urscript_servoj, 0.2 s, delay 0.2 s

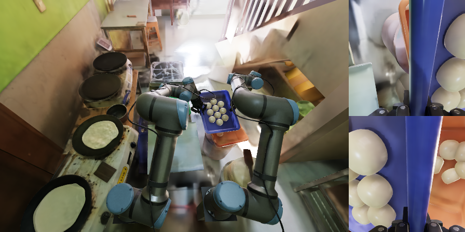R joints -106 -146 -55 -96 106 -37, 652 -474 128, -32 37 -87, 22 -86 -45, 17. L joints -107 -139 -73 -66 63 -13, 619 -228 129, -21 -42 -88, 1 -90 43, 18. Camera -122 0 1053, 62 -1 -79, -2 -100 -1
servoj([-1.8439, -2.5467, -0.9572, -1.6774, 1.8434, -0.6480]) # right
rq_move(205) # right
servoj([-1.8681, -2.4209, -1.2703, -1.1447, 1.0922, -0.2252]) # left
rq_move(204) # left

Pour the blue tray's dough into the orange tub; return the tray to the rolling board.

servoj([-1.8629, -2.6011, -0.8746, -1.6787, 1.8413, -0.6946]) # right
rq_move(255) # right
servoj([-1.8933, -2.4603, -1.2369, -1.0767, 1.1065, -0.2801]) # left
rq_move(255) # left
